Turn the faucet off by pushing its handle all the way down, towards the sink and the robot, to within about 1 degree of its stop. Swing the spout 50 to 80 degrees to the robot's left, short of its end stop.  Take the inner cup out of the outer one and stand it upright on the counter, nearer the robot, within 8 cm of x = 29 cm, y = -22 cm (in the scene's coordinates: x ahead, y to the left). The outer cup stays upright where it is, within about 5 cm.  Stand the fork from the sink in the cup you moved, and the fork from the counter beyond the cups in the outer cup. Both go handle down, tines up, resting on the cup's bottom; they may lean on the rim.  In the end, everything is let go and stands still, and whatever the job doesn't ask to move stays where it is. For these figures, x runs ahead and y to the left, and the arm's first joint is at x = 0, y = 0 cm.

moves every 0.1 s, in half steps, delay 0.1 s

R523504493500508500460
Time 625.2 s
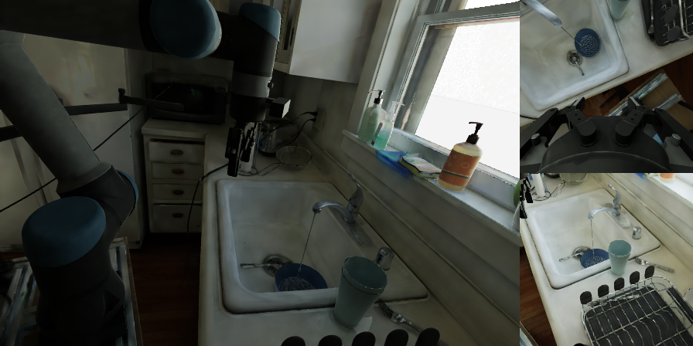C526 R496561378497600499477498403085

R546506488498518501460
R585512476498532501460
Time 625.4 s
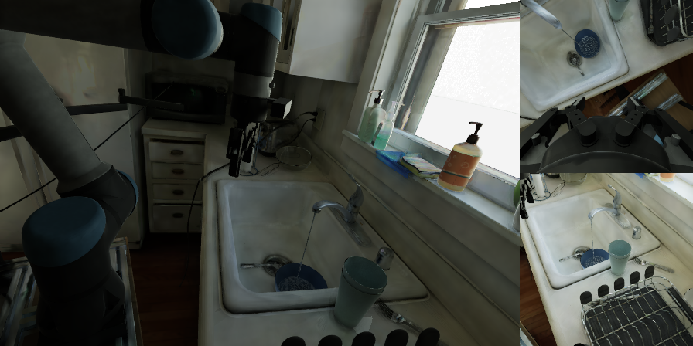C526 R499561377498600499474498403077

R606516472497540503460
R627520463497548503473
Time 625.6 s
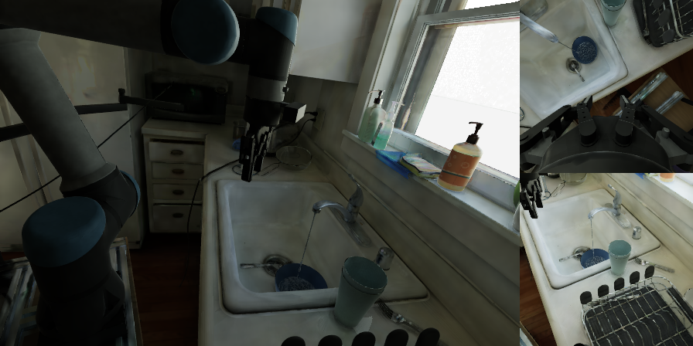C526 R507562375497600498464497407050

R633520463497550503485
R636522460496552501500
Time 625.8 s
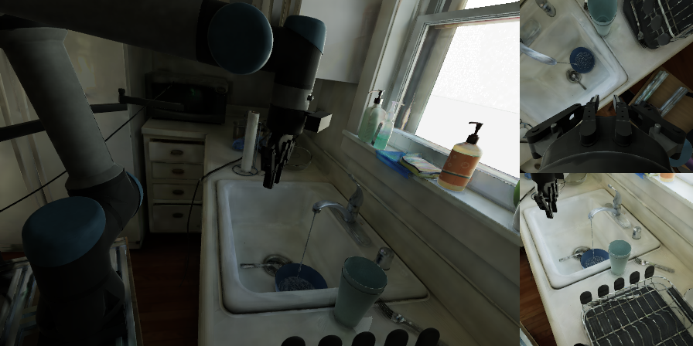C526 R518564372496600498450496413030

R636522460497552503500
R636522460497552503500
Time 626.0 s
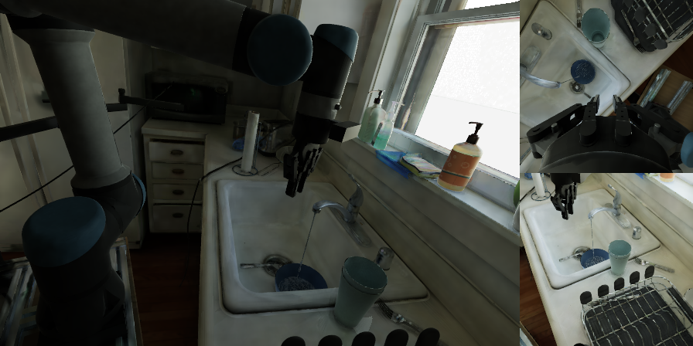C526 R531566369495600497437495423028

R636522460497552503500
R637522462497552503500
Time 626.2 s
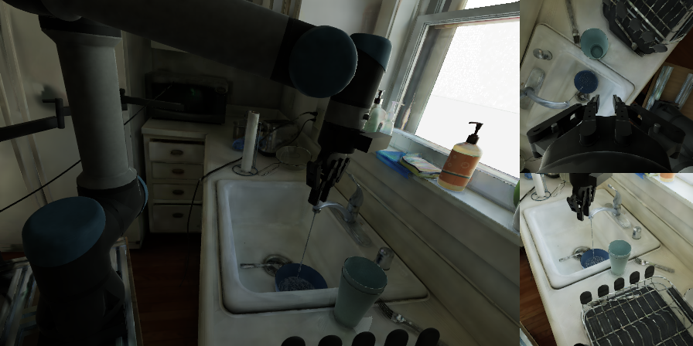C526 R544567365494600497425494434028

R634522461497552503500
R628530459497548503500
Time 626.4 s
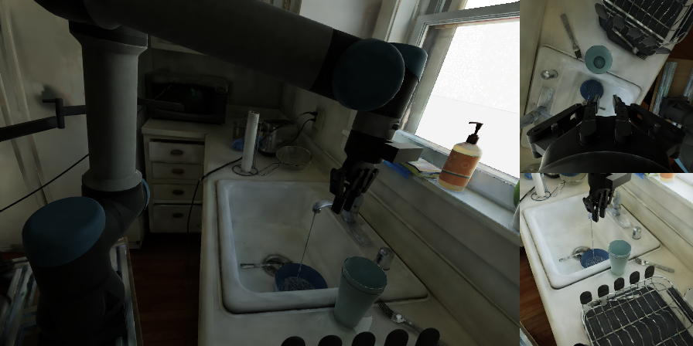C526 R557569362493600497415493448028

R618538455497544503500
R590554453497532503500
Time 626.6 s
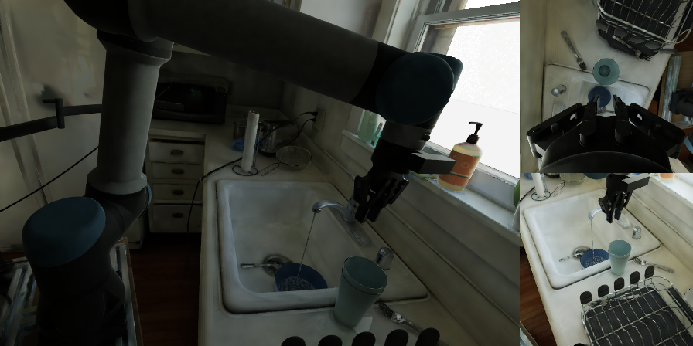C526 R569571358492600497408492461028

R567564452499522502500
R536562460499510502500
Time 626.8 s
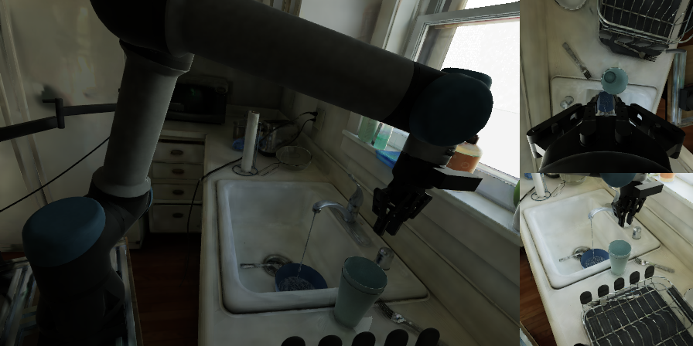C526 R577576354491600497405491471028

R522550468
R507528483
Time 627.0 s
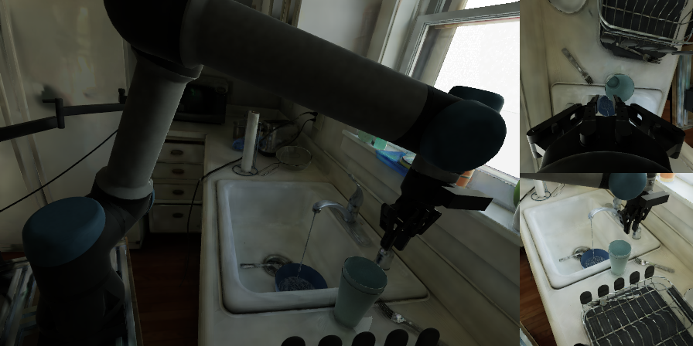C526 R580581350491600497404491474028

R501514491
R498506499
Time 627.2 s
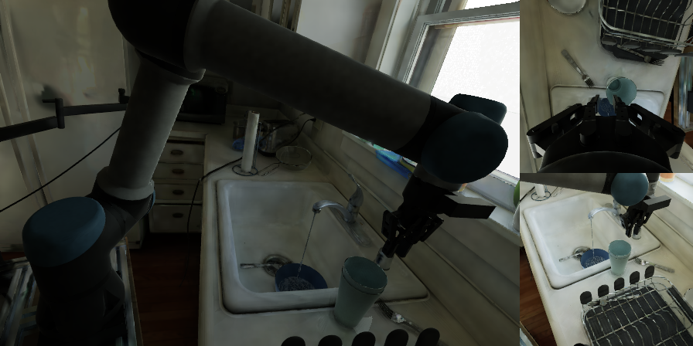C526 R581583349491600497404491474028

R498506499
R498506499
R498504499
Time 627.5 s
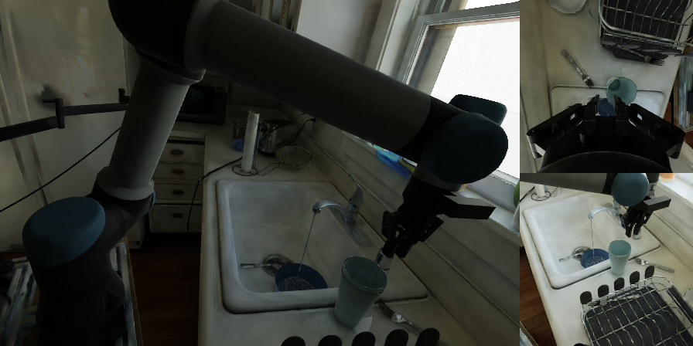C526 R581583349491600497404490474028

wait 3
R497522503
R494544506
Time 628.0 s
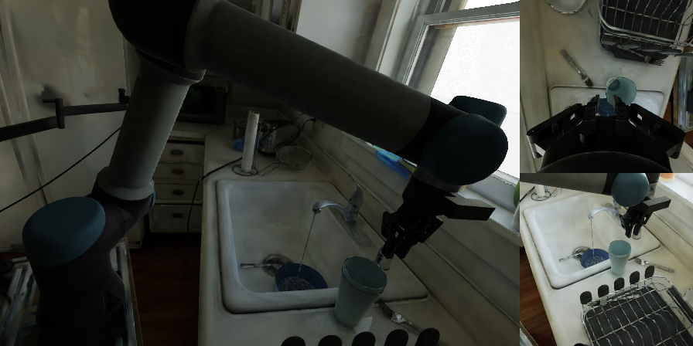C526 R581584349490599497404490474028

R493554504
R495550504
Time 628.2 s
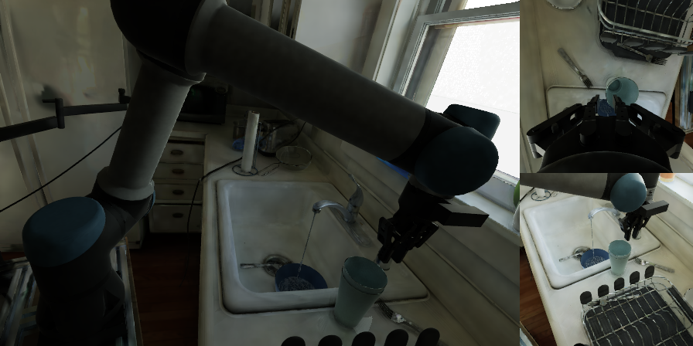C526 R580589349490599497404490474028

R496542501
R496540501
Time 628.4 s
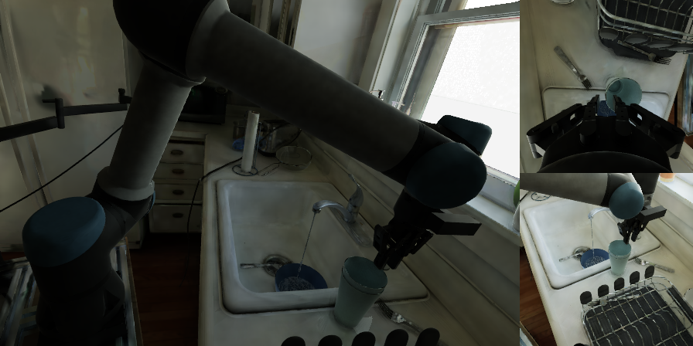C526 R580593349490599497404490474028

R498524501
R500510500
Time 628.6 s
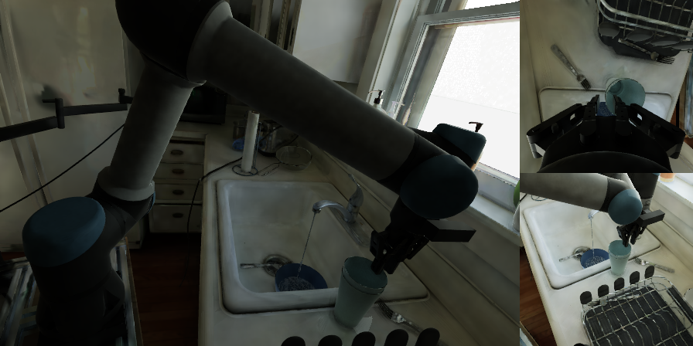C526 R579596349490599497404490474028

hold
hold
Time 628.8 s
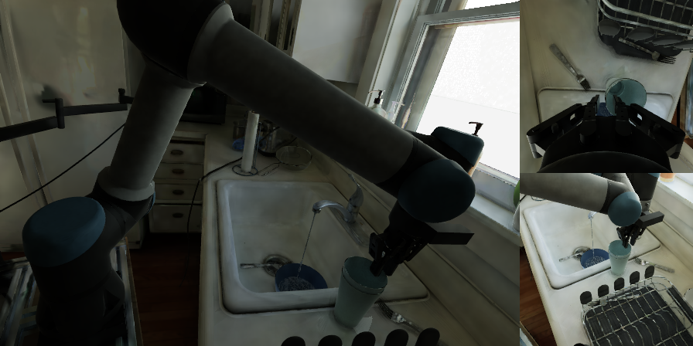C526 R579597349490599497404490474028

R501500502500500500472
R501500502500500500472
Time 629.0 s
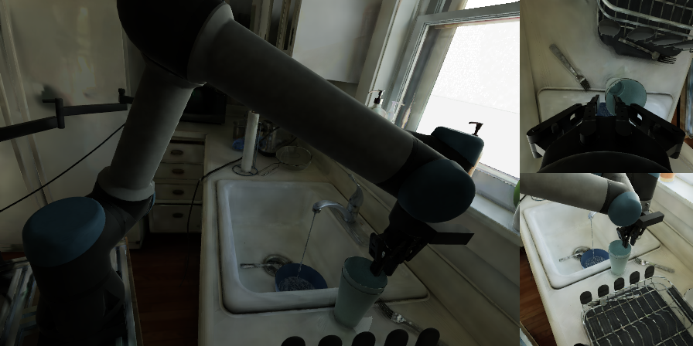C526 R579597349490599497404490474028

R501500502500500500473
R500500500499500498487
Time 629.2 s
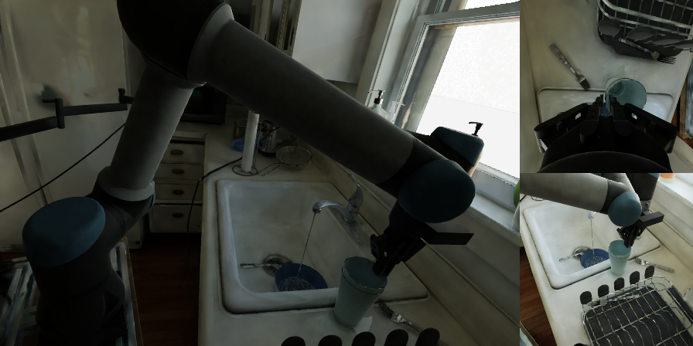C526 R579597349490599497404490474008

hold
hold
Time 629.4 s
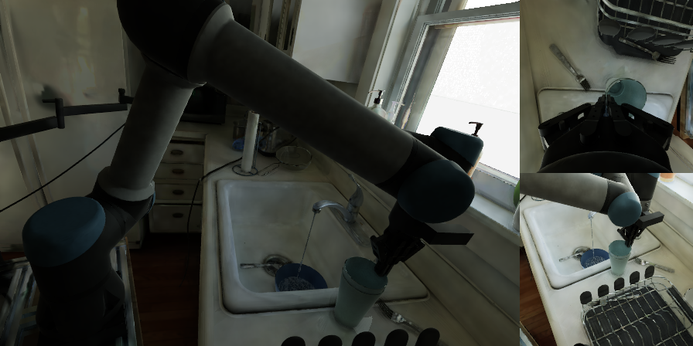C526 R579597349490599497404490474004

hold
hold
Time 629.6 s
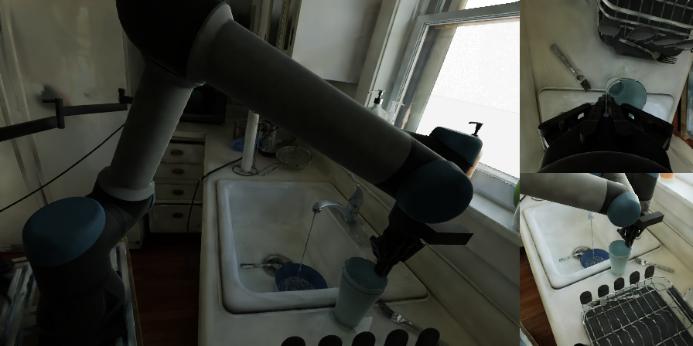C526 R579597349491600497404490474004

R500476500
R500456500
R501420502
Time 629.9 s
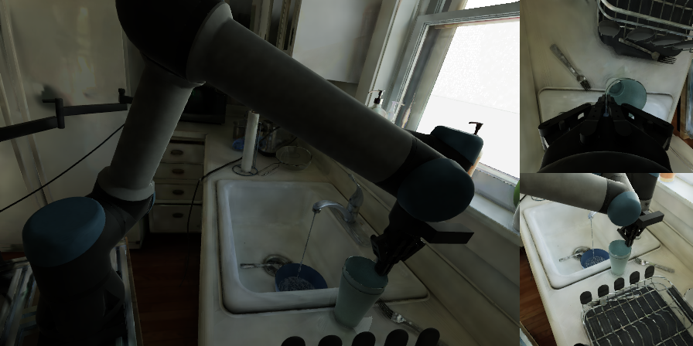C526 R579595349490599497404490474004

R501398502
R500370500
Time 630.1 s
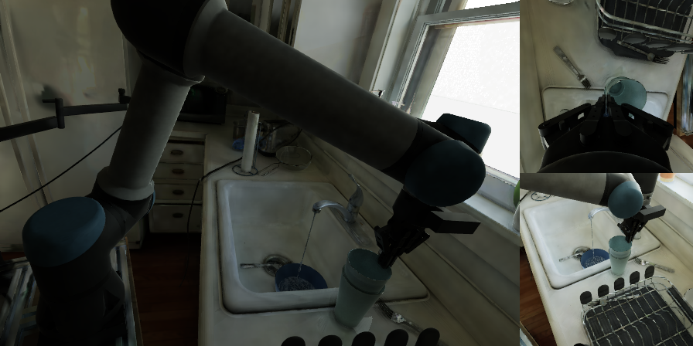C526 R579589349490599497404490474004

R500360500
R500382500
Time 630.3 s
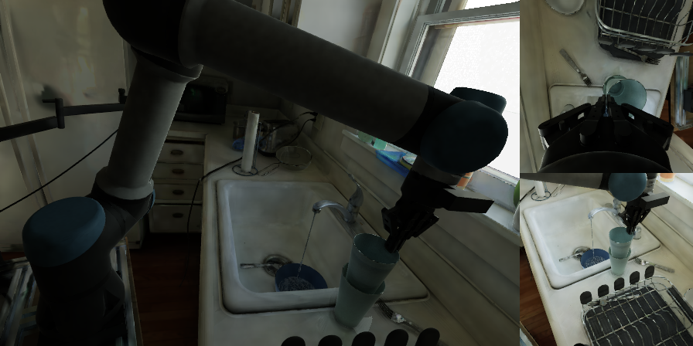C526 R579577349490599497404490474004

R500412500
R500456500
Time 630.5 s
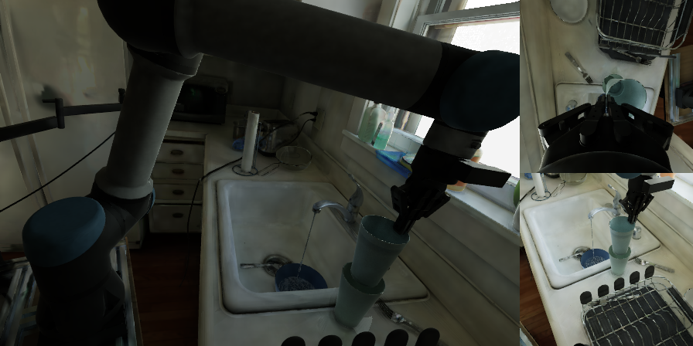C526 R579566349490599497404490474004

R500476500
R500492500
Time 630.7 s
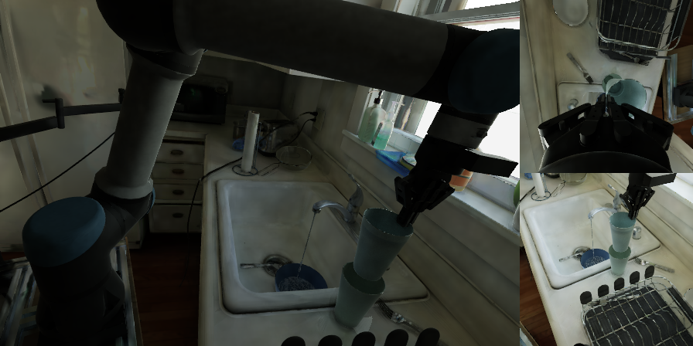C526 R579564349490599497404490474004

R500492500
R500492500
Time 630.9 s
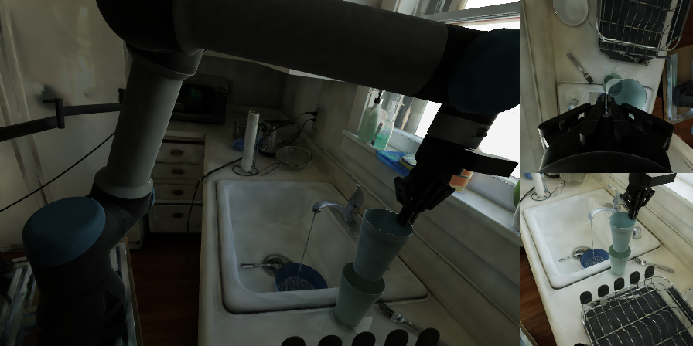C526 R579564349490599497404490474004

R500494500
hold
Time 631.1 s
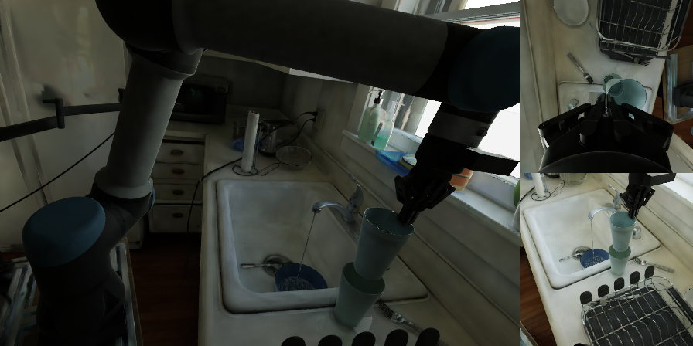C526 R579564349491600497404490474004

hold
hold
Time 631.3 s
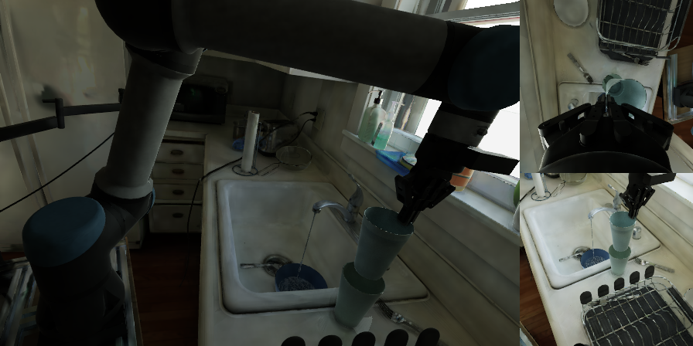C526 R579563349491600497404490474004

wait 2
R474500491
R449500482
R404500467
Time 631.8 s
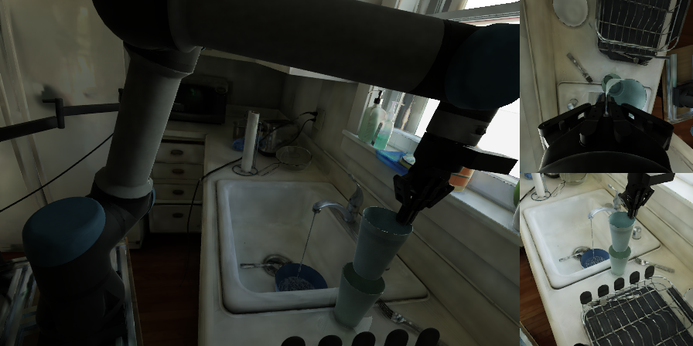C526 R577563349491600497404490474004

R381500459
R358500452
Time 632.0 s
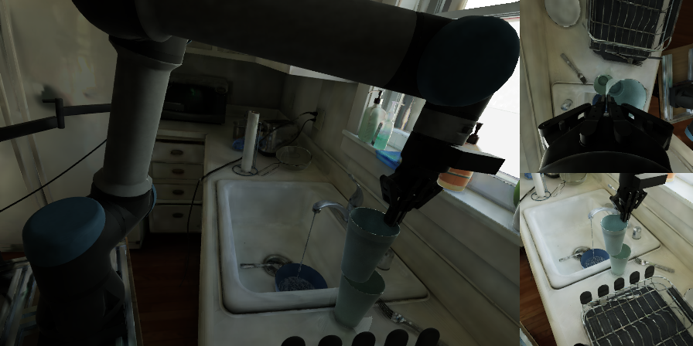C526 R568563346491600497404490474004

R355502450
R362514452
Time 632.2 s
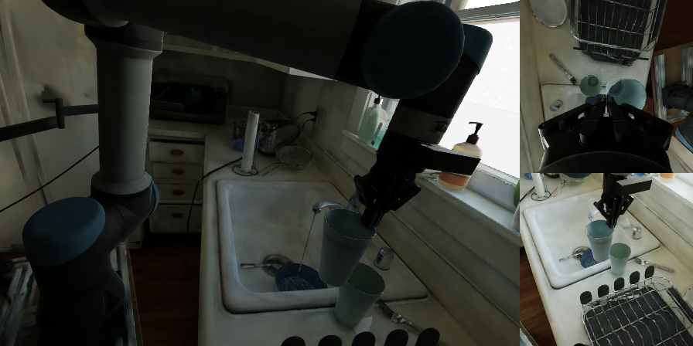C526 R555563341491600497404490474004

R373524455
R399550464
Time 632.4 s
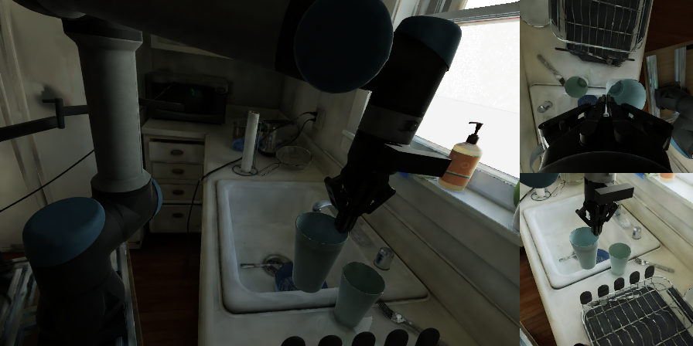C526 R542564337491600497404490474004

R415568470
R444602480
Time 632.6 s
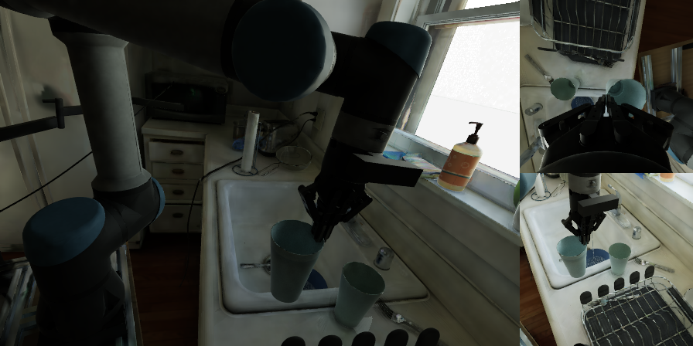C526 R533568334491600497404491474004

R462620486
R484628495
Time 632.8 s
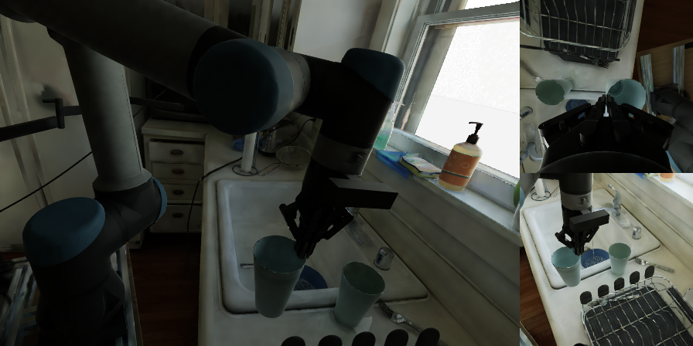C526 R528577332491600497404491474004

R493624498
R498592499
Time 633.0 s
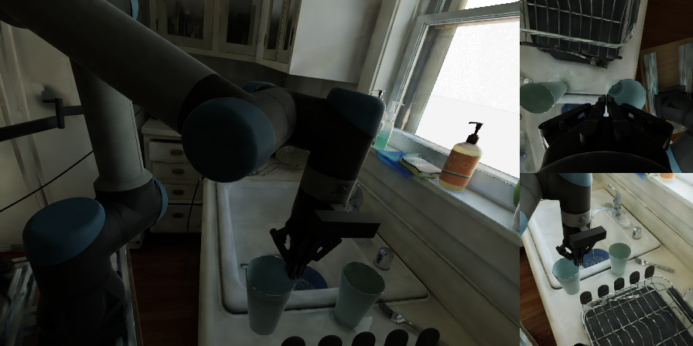C526 R527589331492600497404491474004

R498564499
R498536499
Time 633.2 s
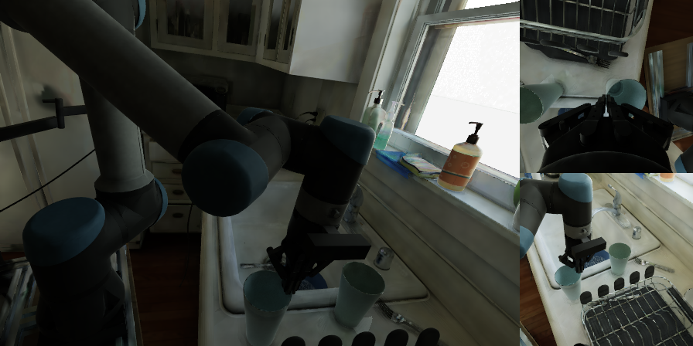C526 R527596331492600497404491474004

R498532501
R496520501
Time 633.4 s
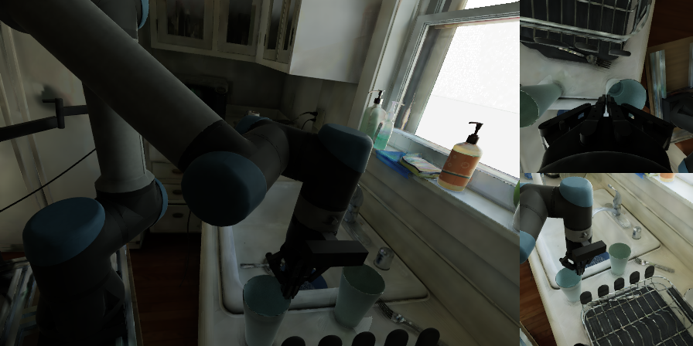C526 R527599331492600497404491474004

R496514501
R496508501
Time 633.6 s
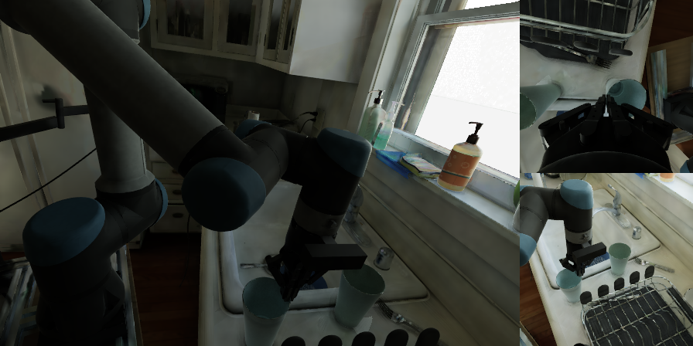C526 R527600331492600497404491474004

R498506501
R498506501
R498506501
R498506501
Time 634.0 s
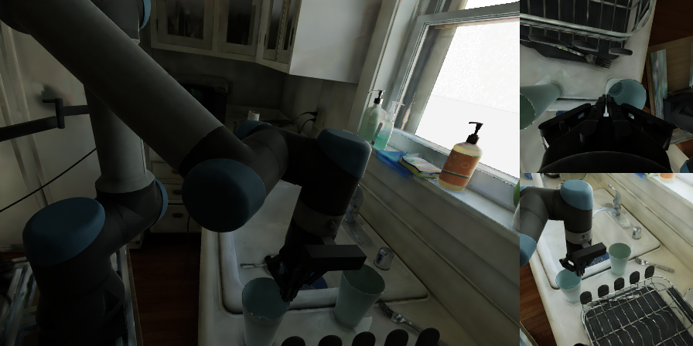C526 R527601331491600497404491474004

hold
hold
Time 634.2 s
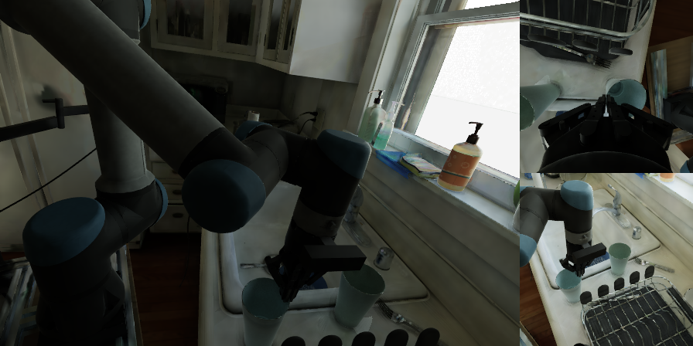C526 R527601331491600497404491474004

R498502501501500502524
R498502501501500502524
